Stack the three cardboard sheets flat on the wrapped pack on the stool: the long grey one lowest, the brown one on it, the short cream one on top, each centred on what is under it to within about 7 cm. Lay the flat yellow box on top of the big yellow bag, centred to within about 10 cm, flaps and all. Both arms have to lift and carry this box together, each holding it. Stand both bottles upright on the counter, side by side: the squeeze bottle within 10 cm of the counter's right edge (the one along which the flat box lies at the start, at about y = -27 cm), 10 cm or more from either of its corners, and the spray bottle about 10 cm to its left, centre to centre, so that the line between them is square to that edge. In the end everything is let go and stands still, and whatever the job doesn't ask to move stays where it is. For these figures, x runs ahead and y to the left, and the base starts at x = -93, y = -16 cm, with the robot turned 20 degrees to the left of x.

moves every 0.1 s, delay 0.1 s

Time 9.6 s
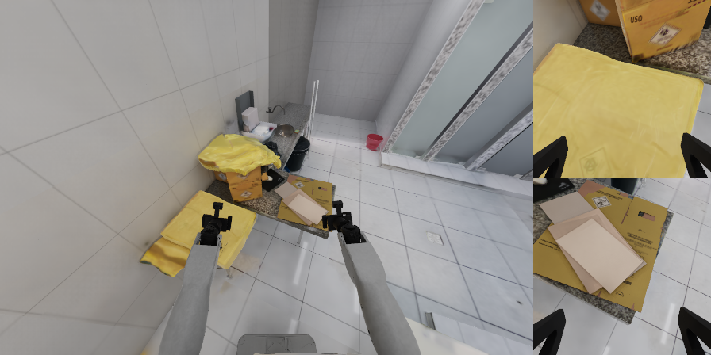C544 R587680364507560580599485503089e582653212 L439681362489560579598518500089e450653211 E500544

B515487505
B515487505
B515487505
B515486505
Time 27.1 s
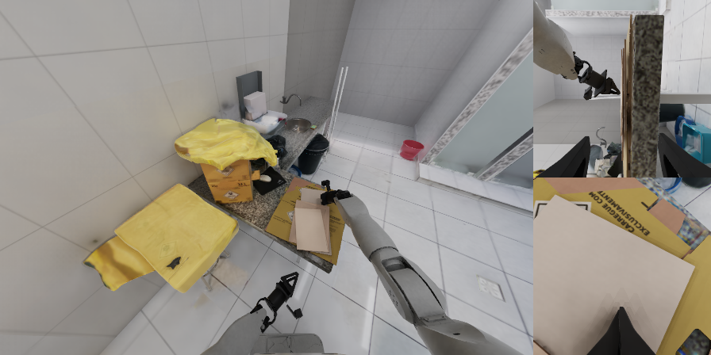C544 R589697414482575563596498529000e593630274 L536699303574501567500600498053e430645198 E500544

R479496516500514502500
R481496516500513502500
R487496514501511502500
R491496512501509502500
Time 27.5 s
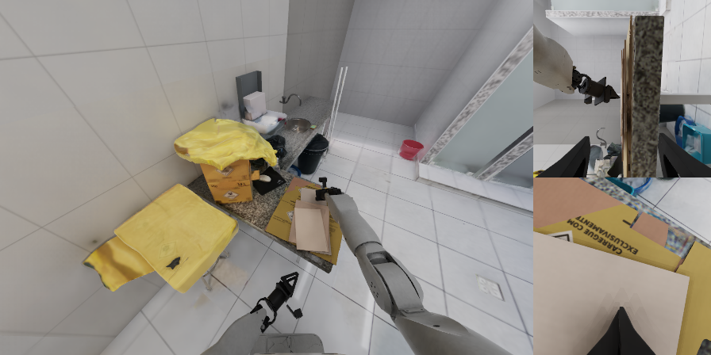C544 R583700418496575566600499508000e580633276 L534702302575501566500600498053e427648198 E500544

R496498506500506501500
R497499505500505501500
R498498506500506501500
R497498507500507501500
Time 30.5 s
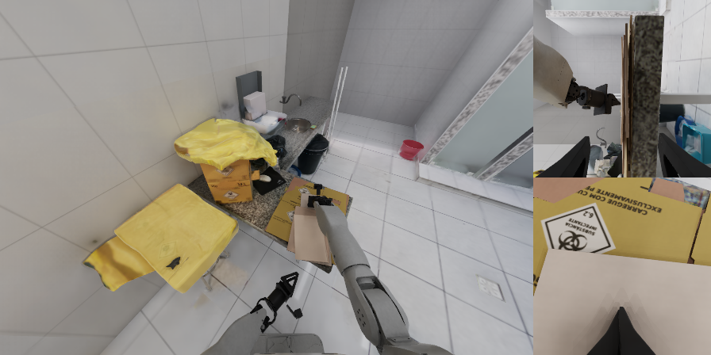C544 R574702406505572569600501491000e569642262 L534702302575501566500600498053e427648198 E500544

R502515472497501499500
R500515472497500499500
R498514472496500500500
R499515472496500500500
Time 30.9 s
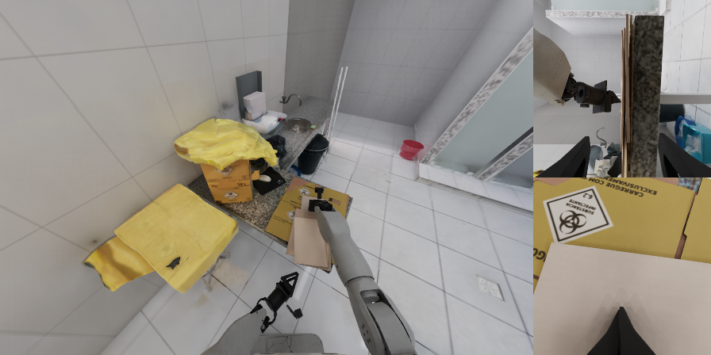C544 R574702399506572569600500491000e571646253 L534702302575501566500600498053e427648198 E500544

R499515472497500500500
R499515472497500500500
R499515472496500500500
R499515472496500500500
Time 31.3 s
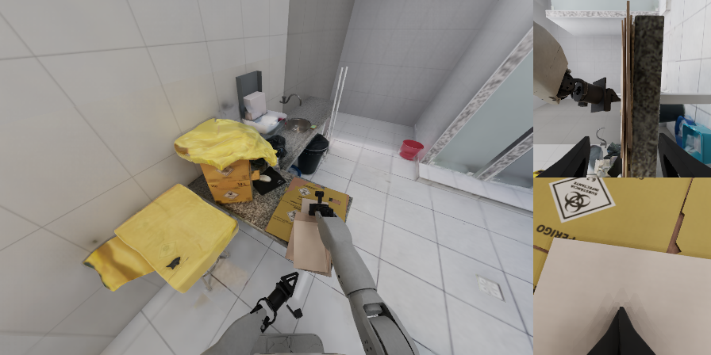C544 R573702392506571570600500491000e571649247 L534702302575501566500600498053e427648198 E500544

R500511479496500500500e507505484
R500507485496500500500e508503490
R503499490497500500500
R503492492
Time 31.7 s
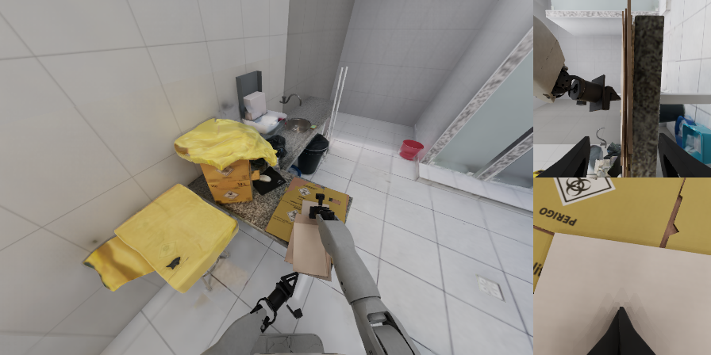C544 R573702387506573568600500491000e572651242 L534702302575501566500600498053e427648198 E500544

R501477495
R501462499
R501471502
R500488502
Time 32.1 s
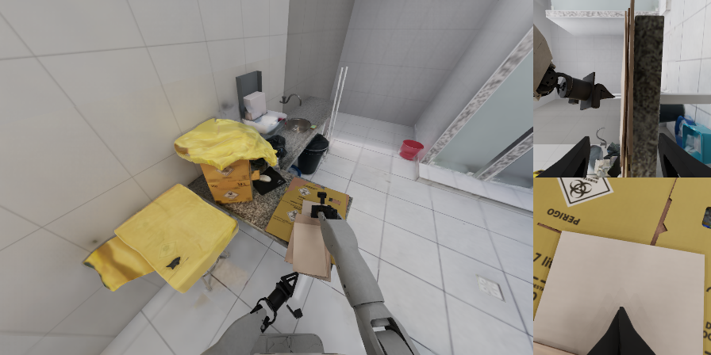C544 R573694385506575566600500491000e573651240 L534702302575501566500600498053e427648198 E500544

hold
R500502499
hold
hold
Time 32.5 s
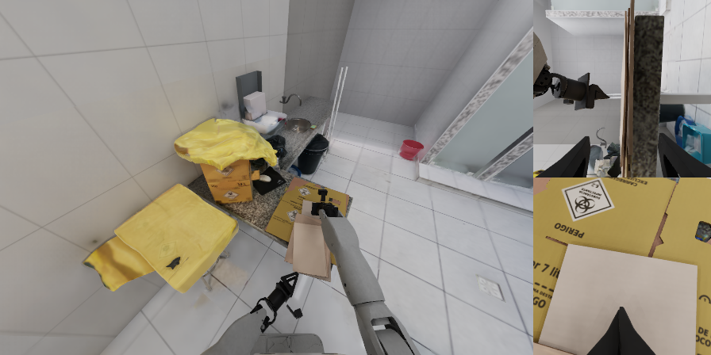C544 R573691386506574567600500491000e573651240 L534702302575501566500600498053e427649198 E500544

hold
R506488494 L499501509501495501486
R512475489 L497503519501489501486
R511476492 L500502516501491500493
R514475493 L506500515500495499500
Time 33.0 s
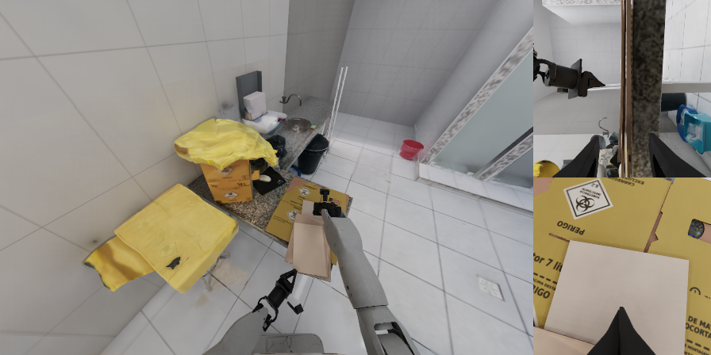C544 R574688383505575566600501491000e573652239 L533702305570501572499600500039e429649198 E500544

R514473490e523500493 L509502517499496500500
R511478491e530499494 L507502514
R517476492 L509498513
R519472490 L508499512
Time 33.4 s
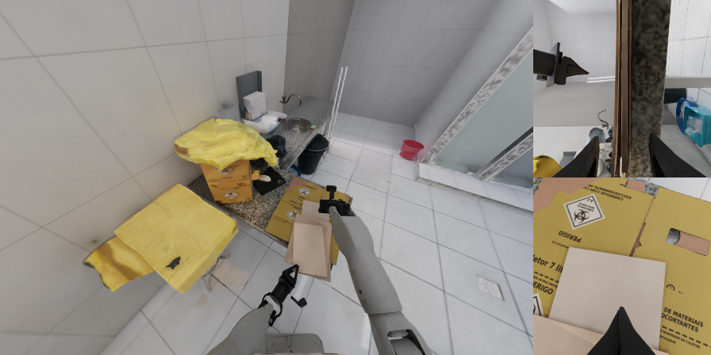C544 R578678380505574567600502491000e580652236 L535703311565501576499600500039e435651199 E500544

R515475492e553489499 L507500510
R519471492e554486500 L503501505
R520467491
R516473494 L499502500
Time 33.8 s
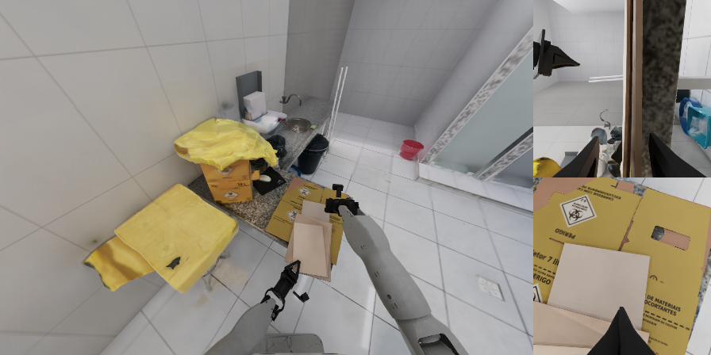C544 R584669375505575566600501490000e601648235 L538702315565500576500600501039e437652202 E500544

R508486499e523491502 L499502500500500500461
R499498500e514494503 L499501500500500500461
L500502499500500500477
R505497502 L500500500500500500493
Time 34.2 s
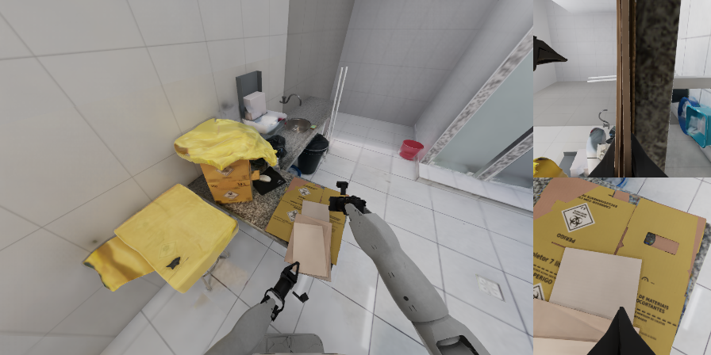C544 R585664374505575566600501491000e609645235 L537703315565500576499600500008e438652202 E500544

R503498502 L500500500500500500493
R502498502 L500500500500500500493
R501499501 L496486497
L491472494
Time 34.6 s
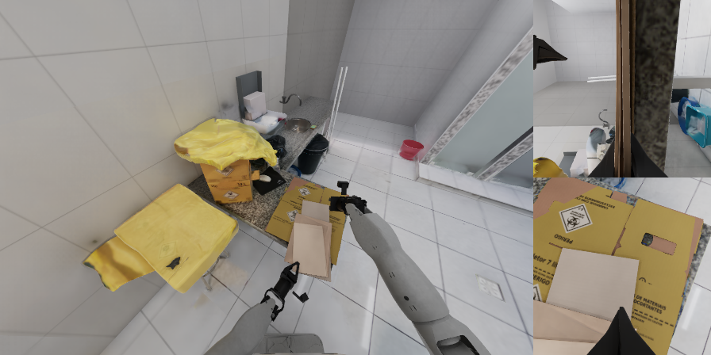C544 R586664374506574567600500491000e609645235 L537703315565500576499600500008e438652202 E500544

Re518491504 L488465492
Re524488505 L488478494
R504497501 L490482496
R504497502 L493482496
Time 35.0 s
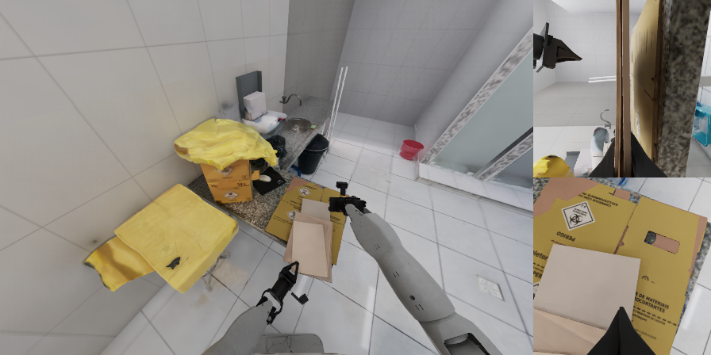C544 R586664374506574567600500491000e614642235 L535693312565502576498600499007e430650198 E500544

R496501499e519489505 L494478497
R493504498e524486506 L494483498
R503500500 L493488499
R511494503 L494490499
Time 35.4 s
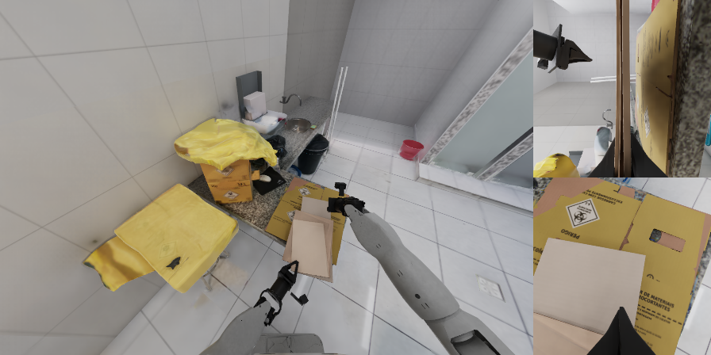C544 R585665373505575566600501492000e618640236 L533687311565502576499600499007e427648196 E500544

Re519488506 L497491498
R495505497e521486505 L497490499
R501502498 L496491500
R506496502 L495490500
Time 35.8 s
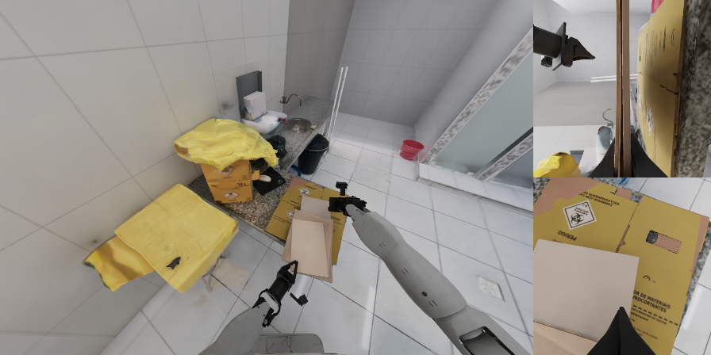C544 R585665373505575566600501492000e623637238 L533684310565502576499600499007e425647195 E500544

Re515489506 L496493500
R496504498e514489505 L497496500
R502501499 L498498500
R503498501 L499498501
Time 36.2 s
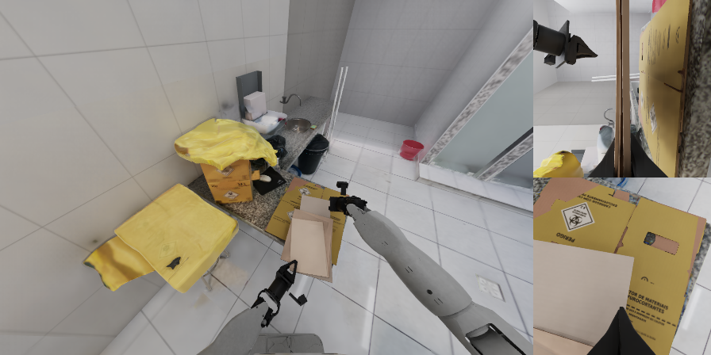C544 R585664373505575566600500492000e626635239 L532682310565502576499600499007e424647195 E500544

R498502499 L499498501
R498503499 L499498501
R499502499 L500498500
hold
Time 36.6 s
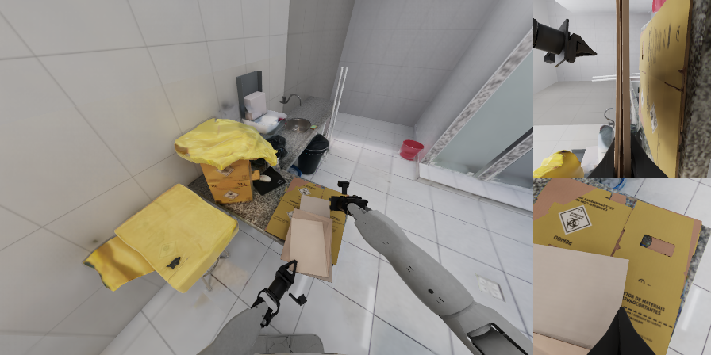C544 R587664374506574567600500491000e627634239 L531682310565501576499600499007e424647195 E500544

hold
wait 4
L489499497
L477498495500499500493
L469500493500498500493
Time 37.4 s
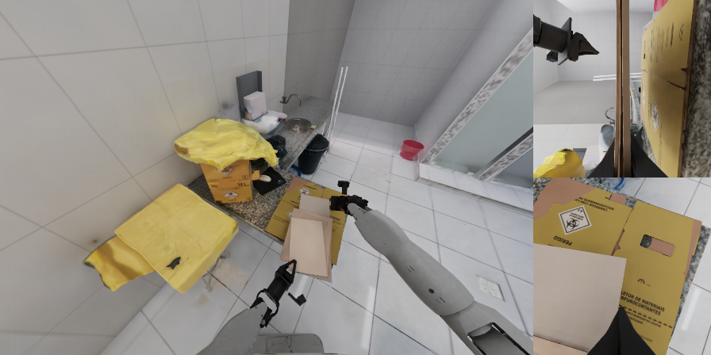C544 R587663374506574567600500491000e627633239 L529681309565500576500600500007e422646194 E500544

Re511491505 L468503492499498501493
R494510499e508493505 L471501491499498501493
R492517499 L472499491
R488524499 L471499493500498500493
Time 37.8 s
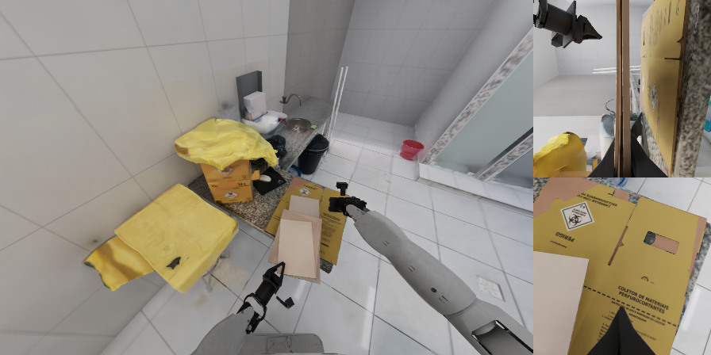C544 R586665374507574567600500491000e629632240 L517680307563501578499600499007e414641190 E500544

R480529495498500500500 L471500493
R477528495 L472500492499498500493
R480527496 L472500491
R482527497500501501500 L471500491500498501493
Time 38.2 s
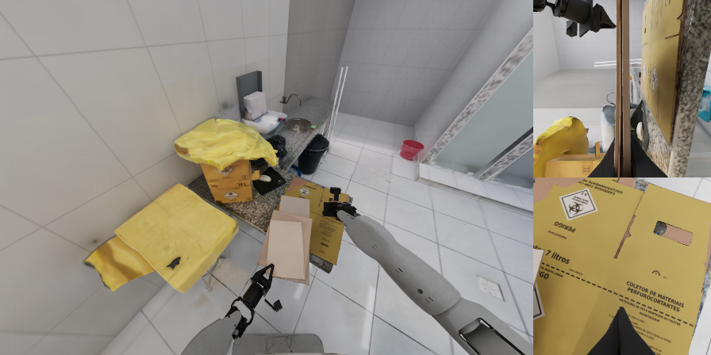C544 R580675373508574566600498490000e625635240 L505679305560501580500600499007e407636186 E500544

R482528496 L471500492
R480528495 L471500492499498500493
R480528495 L472500492
R483529495499501501500 L472500492499499500493
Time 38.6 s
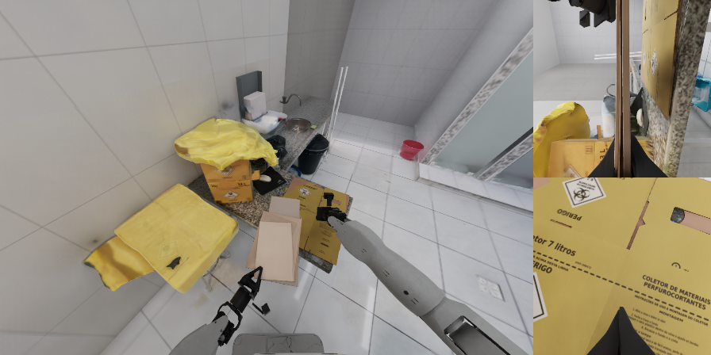C544 R574684373508574567599499489000e620638240 L494678302558501582500600499007e400631183 E500544

R485530495e478513495 L472500491500499501493
R489532496e479512494 L471500491500498501493
R490535494 L472501491
R494529488 L472501492499498500493
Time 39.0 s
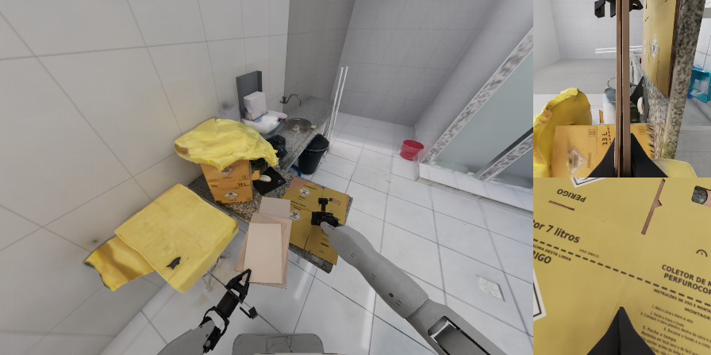C544 R570695372508574567599499489000e613642239 L482678300556500583500600500007e393624180 E500544

R496521483 L471500492
R496519478 L471499492499499501493
R496520475 L472500491499499501493
R496522473e496507477 L472500492
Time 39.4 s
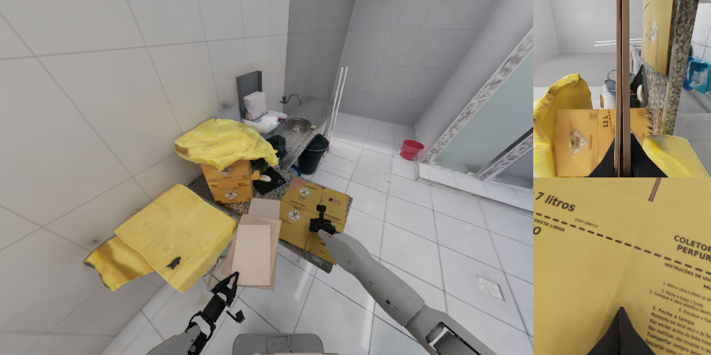C544 R569702367508574567599500488000e612643235 L471677297553501585500600499007e387617178 E500544

R495524472e494507477 L472500491499498500493
R497522470497500500500 L471500492
R497520467495499500500 L472501491499498501493
R499521465494499501500 L472501492
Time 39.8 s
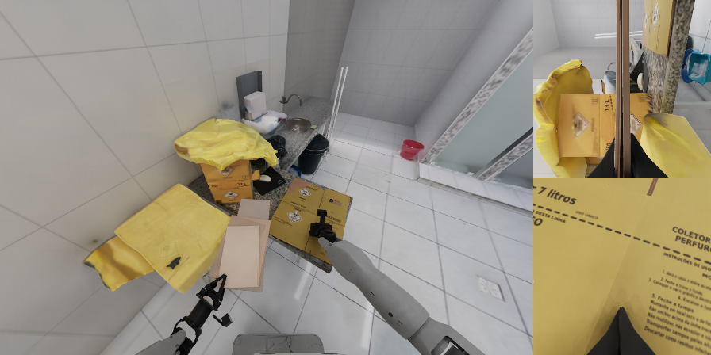C544 R569703363509571570599500488000e612644229 L459676295551501586500600499007e382610177 E500544

R501520466495499501500 L471501493500498500493
R502520466495500500500 L470502494499498501493
R503520466495500500500e501502474 L470502494499498501493
R503520465495500500500e500502474 L471502494500498501493
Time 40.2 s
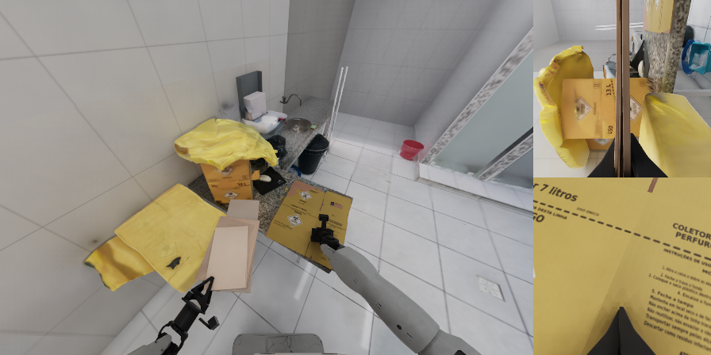C544 R569703357508571570599501488000e615644224 L449675293548500588500600500007e378604176 E500544

R502521465495500500500 L470502495500497501493
R501520465494499500500 L470503495499497501493
R502520465494499500500 L470502495499497501493
R503520465494499500500e502499476 L470502496499497501493e497491494
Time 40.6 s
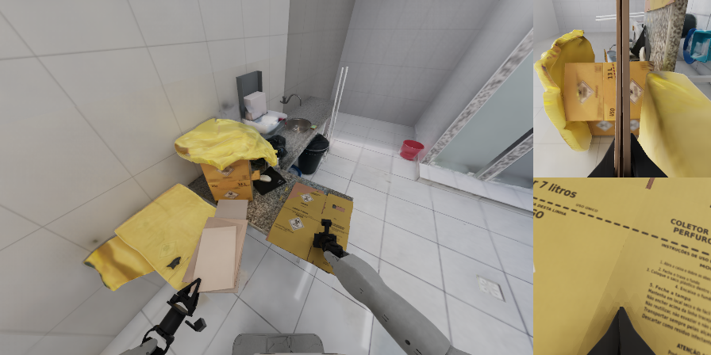C544 R572700351507571570599501490000e619641219 L438671292542500591499600500007e378595175 E500544

R504520466495500499500e501500475 L471502497500497500493e500493492
R502520465495500499500 L471503497500496500493
R501520465494500500500 L471505496499495501493
R501520465494499501500 L471503497500496501493
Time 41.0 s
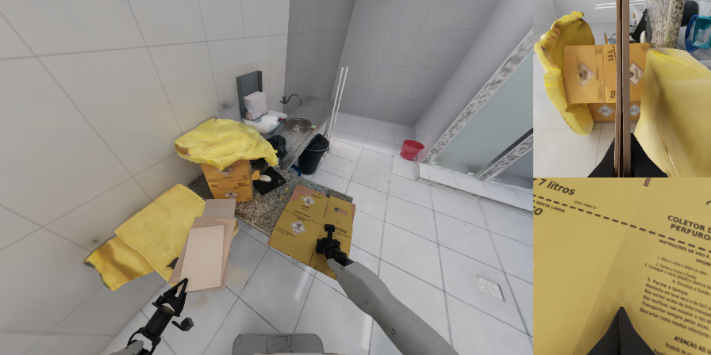C544 R574700344507571570599500489000e621640212 L426671292538500593499600501007e377592173 E500544

R503520465494499500500 L470502499501496501493e505500489
R502516472494499500500e498499480 L470502500500496501493e508503486
R500512479494500500500e494502484 L468503500500494501493
R498503483495501500500 L472506498500494500493
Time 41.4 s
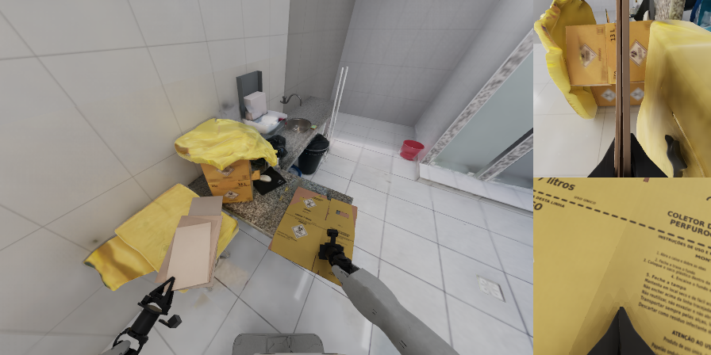C544 R576700339507572569600500490000e623639207 L414670293532498595497600503007e378591171 E500544

R495492486496500500500 L471506498500495500493
R496478491 L472503501500495501493e516513482
R496468496e494502489 L475501503501495501493e520516479
R499467500e491503490 L480503500501495500493
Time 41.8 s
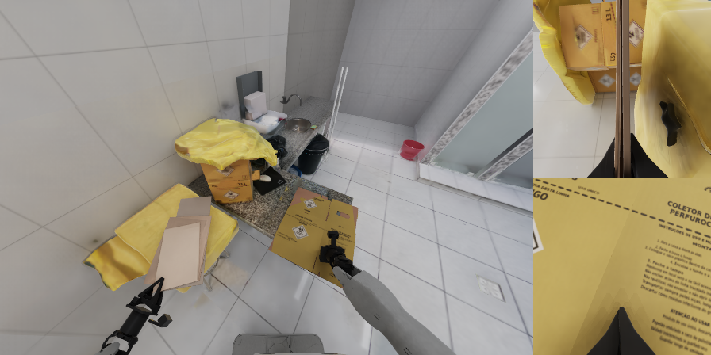C544 R575695334507575565600499490000e622639204 L403670293526498596495600504007e380592167 E500544

R497484498 L479507497499495500493
R490502493 L474504500500495501493e519516486
R494506494 L468500504501494501493e524521484
R496505496 L466502502502493500493e526524485
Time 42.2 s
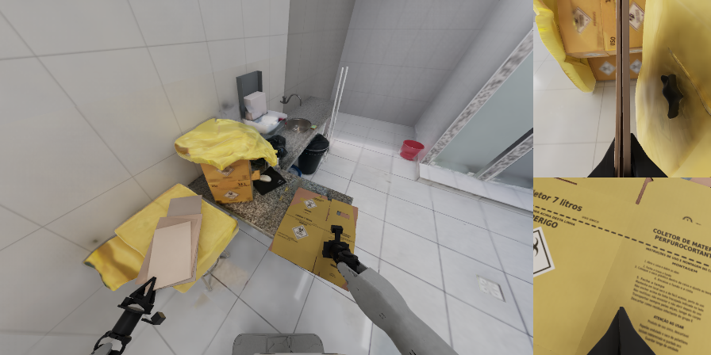C544 R577687335508574567599498489000e620640202 L396671293522498597494600503007e384596163 E500544

R496503497e492503494 L471510500500494499493
R496503497e490504494 L473511502500495500493
R496504496 L475512508500497501493e518525503
R499502498 L479511512e522530505
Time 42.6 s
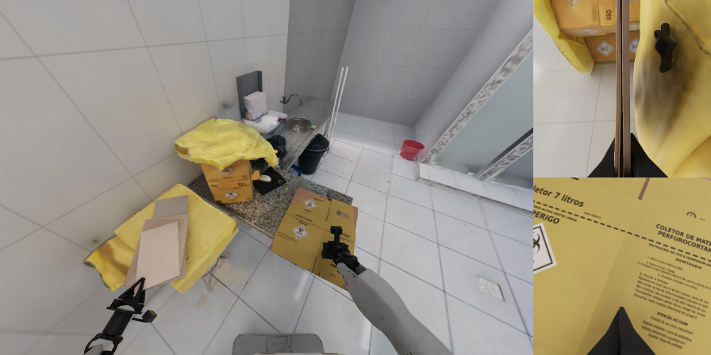C544 R575688334508575566599499490000e618641201 L383674294515497599493600504007e392604161 E500544

L486511509501497499493
L493515505
L494513504
L492510505e516519505
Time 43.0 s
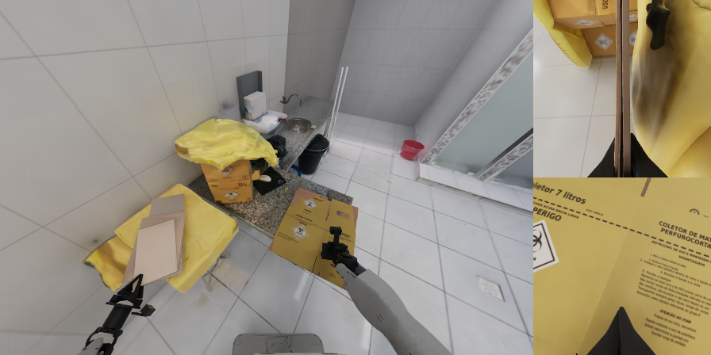C544 R575688334507575566599499490000e618641201 L378678297513496599493600505007e397612163 E500544

Re493503496 L491506506e519521504
Re492503496 L496505504
R498500500 L501510500
R498501499 L500509500
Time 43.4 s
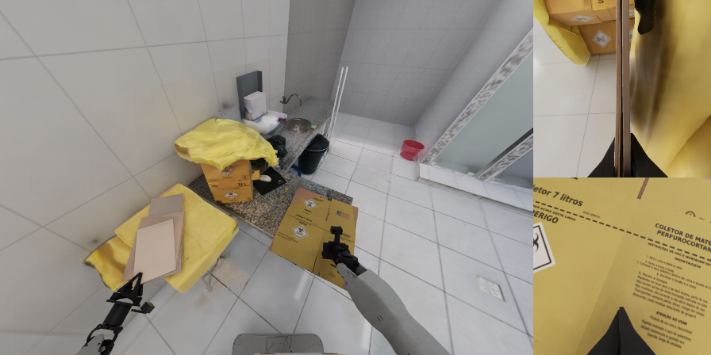C544 R576688334508575566599499490000e616641200 L376680299513495599493600506007e402617165 E500544

L498508500e515514502
L498508501e517516502
L499508500
L501507499
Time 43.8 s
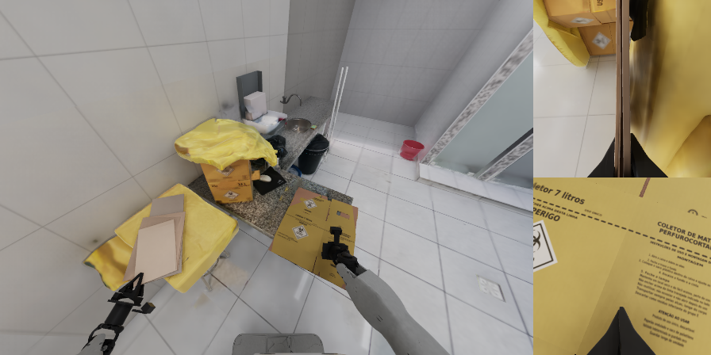C544 R575688334507575566599499490000e616642200 L375681299513494599493599507007e405620166 E500544

L500505499
L500505499
L500504499
L500503499
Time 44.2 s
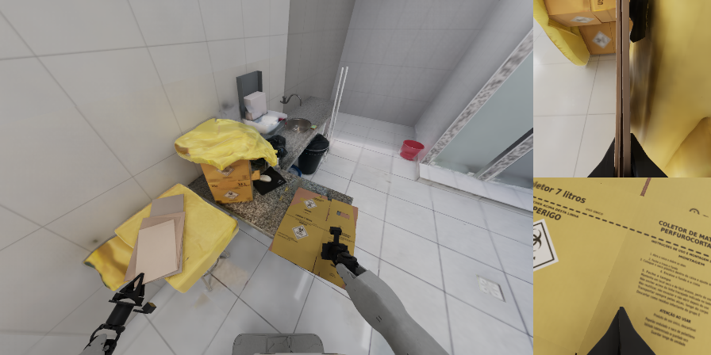C544 R575688334507575566599499490000e616641199 L375682299513494599493600507007e406621166 E500544

L500502499
L500502499
L500502500
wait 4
R506499497502500504540 L500501500500500500540
R512498494504501508540 L500501500500500500540
R518499490504502509540 L500499500500500500540
R518499489504502508521 L500497501501500500540e511507499
R516499489504502508508 L500498500501500500530e513509499
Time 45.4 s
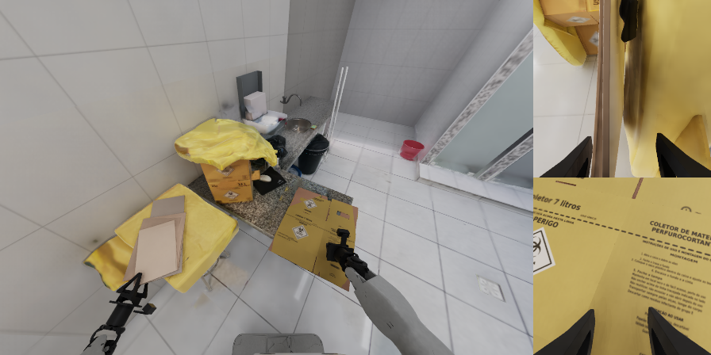C544 R580688332500572570599511488045e619639194 L375683298513496599493600505058e406621166 E500544

R515499489504501509500 L501499500501499499514
R516499489503501509500 L501501489
R517499489503502508500 L495500477
R516498490504502509500 L493501469e514498482
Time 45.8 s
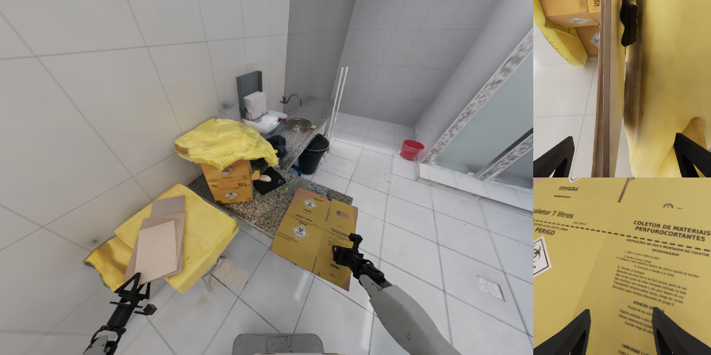C544 R586686329493567574596524487049e624635187 L376683297512494599493600506079e409623165 E500544

R515498490504501509500 L495504466e518500481
R516499490504501509500 L500503467
R516499490504502509500e500493482 L505504468499501499500
R516500489504502509500e498494482 L511495474498503499500
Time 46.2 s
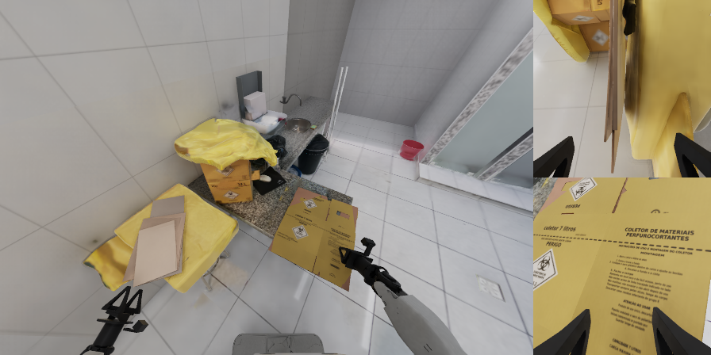C544 R590687324486560579591538487049e622634177 L372687286513495599493600506079e409624158 E500544

R516501489503502509500 L517489481498503498500e524499478
R515502489503502509500 L522485486498504498500e531503478
R515501490504502509500 L526488486498503498500
R516501491504502510500 L530489486497504498500
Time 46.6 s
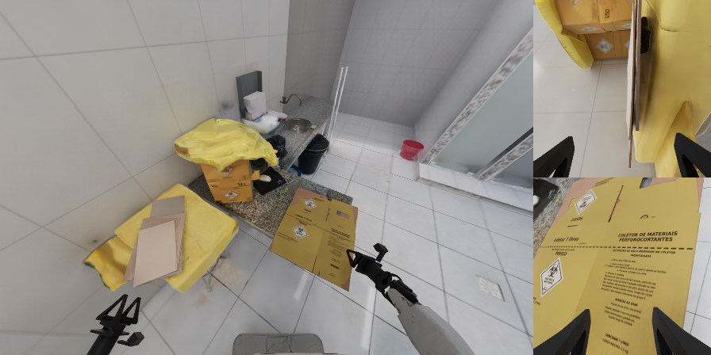C544 R597686321480552583585551488049e622632171 L378681280517496598496600505079e415622150 E500544

R515502490503502511500 L525489486497503499500e528499481
R514503491503502511500 L523489489498503499500e534505485
R513503492503501511500 L525490492499502498500
R512505494502500511500 L532495496498503498471
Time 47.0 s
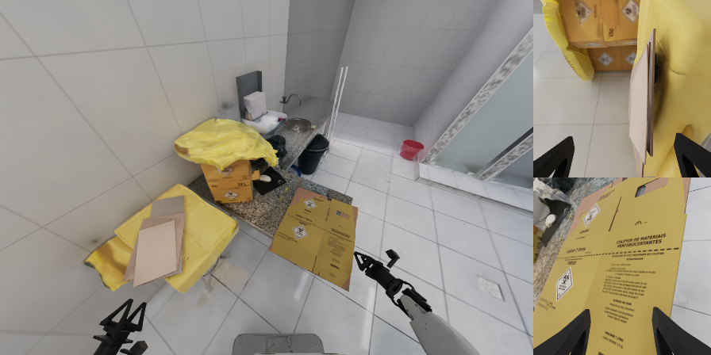C544 R602686318474544586576564490049e622630167 L388677276522498598499600502079e423621143 E500544

R512506495502500511500 L529496497498503500471e527504492
R509506497501500511500e495504501 L526497500498503501484e529509496
R507507498501499512500 L526499503
R504508500501498512500 L529502507500502500500
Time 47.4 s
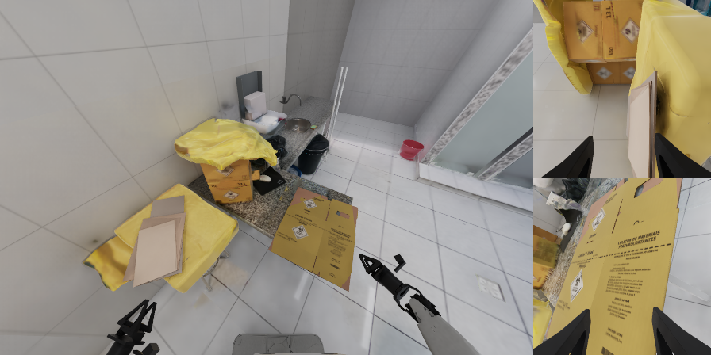C544 R606687316466537587565576493049e621630167 L400675275526500596500600500048e431622140 E500544

R505509501500498511500 L526503509
R504507505501498511500 L523504510500501501500e522512506
R502507506501497512500 L524504511e524513506
R501510506500497511500 L525504511500501500500
